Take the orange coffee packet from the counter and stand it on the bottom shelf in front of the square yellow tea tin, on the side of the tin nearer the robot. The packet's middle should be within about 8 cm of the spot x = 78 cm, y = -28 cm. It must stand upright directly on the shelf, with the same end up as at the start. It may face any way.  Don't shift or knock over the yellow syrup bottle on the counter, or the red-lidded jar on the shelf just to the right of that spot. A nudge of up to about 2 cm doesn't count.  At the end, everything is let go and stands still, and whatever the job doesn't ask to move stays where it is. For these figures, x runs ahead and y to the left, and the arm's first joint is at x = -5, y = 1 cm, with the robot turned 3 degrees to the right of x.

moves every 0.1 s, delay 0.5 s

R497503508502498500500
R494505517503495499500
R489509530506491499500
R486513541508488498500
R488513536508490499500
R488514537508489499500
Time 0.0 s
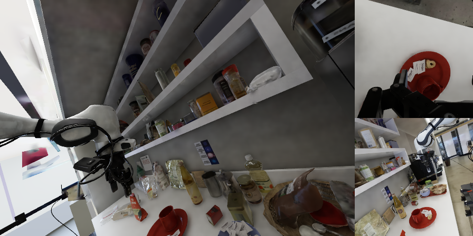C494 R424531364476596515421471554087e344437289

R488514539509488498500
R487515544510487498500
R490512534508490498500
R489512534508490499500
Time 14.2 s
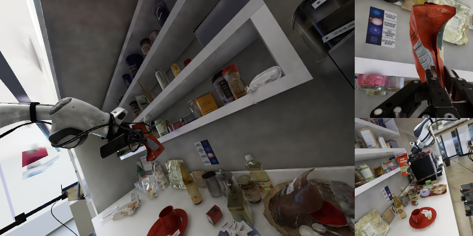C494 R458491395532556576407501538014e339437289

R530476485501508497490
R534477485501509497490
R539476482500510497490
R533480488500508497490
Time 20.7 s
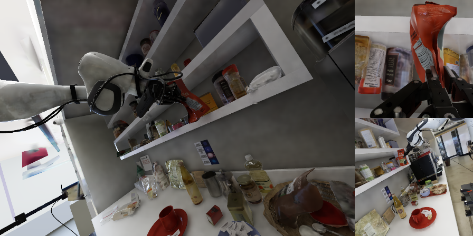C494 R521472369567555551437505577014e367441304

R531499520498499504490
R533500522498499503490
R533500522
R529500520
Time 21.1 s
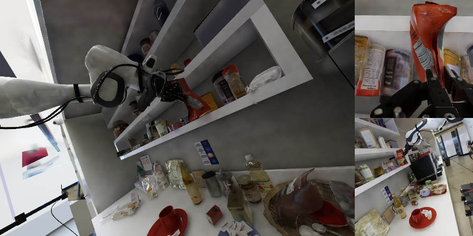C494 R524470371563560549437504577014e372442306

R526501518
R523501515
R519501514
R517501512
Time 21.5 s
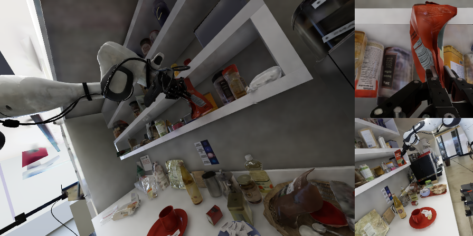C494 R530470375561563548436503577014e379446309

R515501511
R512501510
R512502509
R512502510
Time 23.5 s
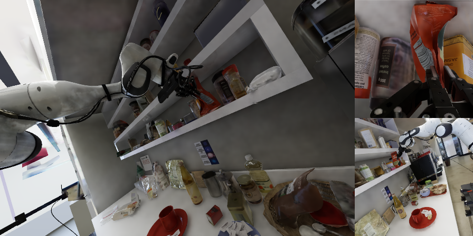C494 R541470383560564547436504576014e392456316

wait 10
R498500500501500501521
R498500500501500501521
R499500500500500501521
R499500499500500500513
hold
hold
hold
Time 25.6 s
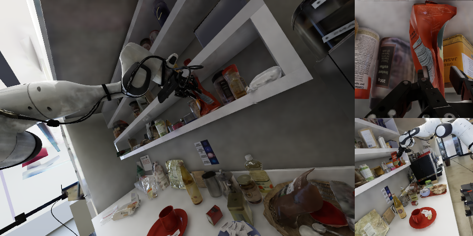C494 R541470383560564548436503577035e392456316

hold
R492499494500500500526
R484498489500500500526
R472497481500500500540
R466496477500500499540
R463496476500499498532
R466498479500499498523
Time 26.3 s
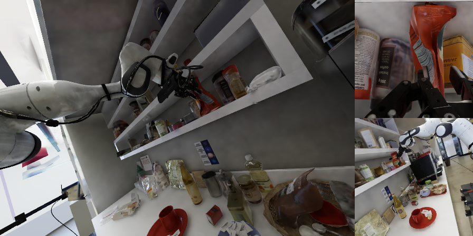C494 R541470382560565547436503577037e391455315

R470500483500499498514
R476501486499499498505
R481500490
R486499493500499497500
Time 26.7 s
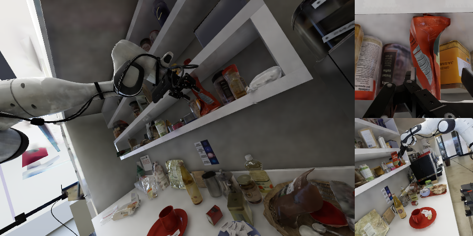C494 R534469377559565547436502577073e384450312

R490498495500499497500
R492498496500499496500
R494497497500499496500
R494497497500499496500
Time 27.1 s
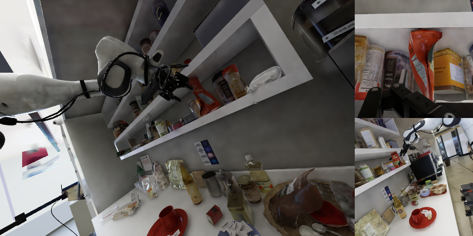C494 R526469371558566547436501577088e376444307

R495496498500499497500
R498496499500499497500
R500495501500500497500
R502496502500500496500
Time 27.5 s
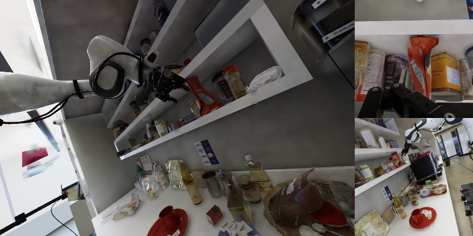C494 R522470369558566547436501577088e372442305

R504496502500500496500
R505496503500499496500
R505495504500499497500
R504496504
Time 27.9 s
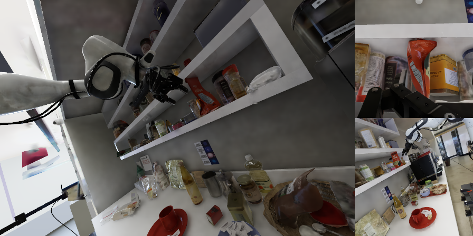C494 R520470368558566547436501577088e369441304

R504497503
R503498502
R503499501
R503500500
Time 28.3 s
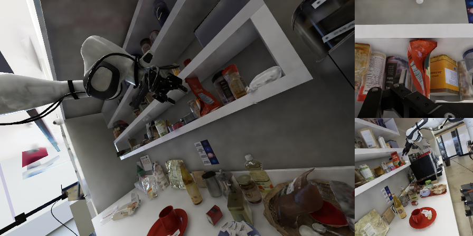C494 R520469368559565547436502577088e369441304

R503500500
R503500500
R503500500
R503500500
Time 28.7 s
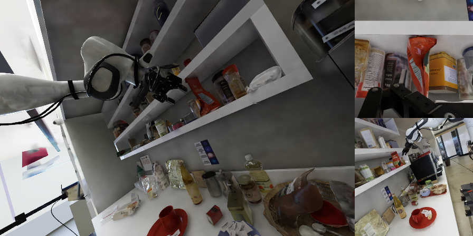C494 R520469368560565548436503576088e369441304

R503500500
R503500500
hold
hold
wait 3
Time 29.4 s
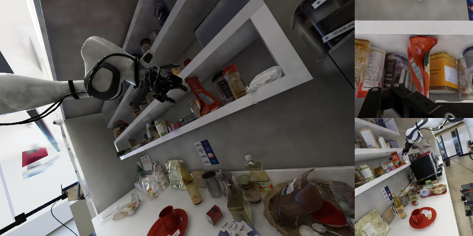C494 R520469368560564548436503576088e369441304

hold
hold
hold
hold
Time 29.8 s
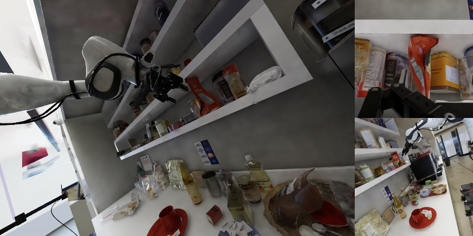C494 R521469368560564548436503577088e370441304

hold
hold
hold
hold
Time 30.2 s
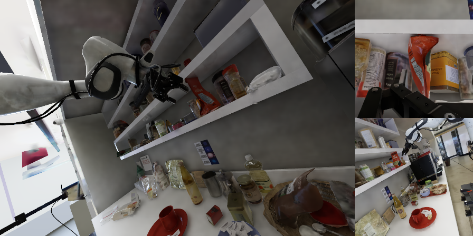C494 R521469368560564548436503577088e370441304

hold
hold
hold
hold
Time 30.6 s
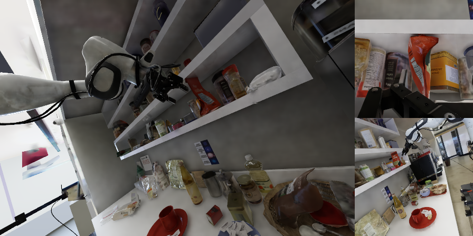C494 R521469368560564548436503577088e370441304

done
